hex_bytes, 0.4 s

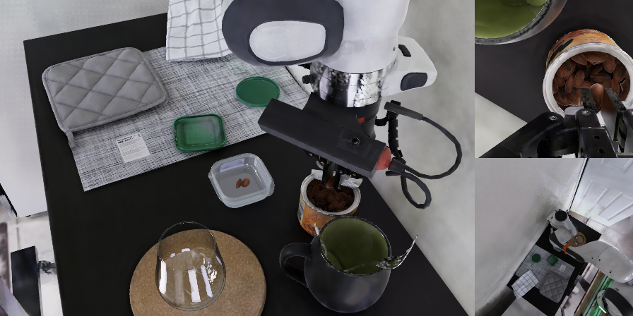R 133 517 443, 5 100 4, -82 2 58, 10. Camera 621, 0 73 68, 100 0 0

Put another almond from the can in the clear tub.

8017F7801800800800FFF
